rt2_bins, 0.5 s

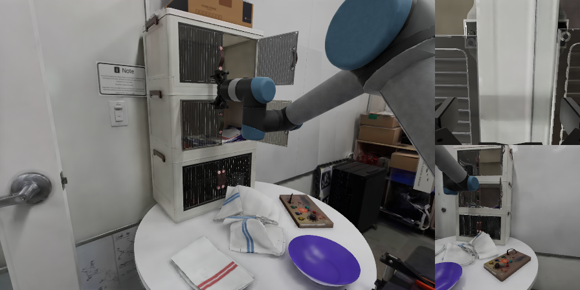R 871 22 553, 100 1 0, 0 0 -100, 85. Camera 130 501 538, 80 -55 -23, -57 -82 1

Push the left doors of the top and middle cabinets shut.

0 102 94 131 127 128 130 1
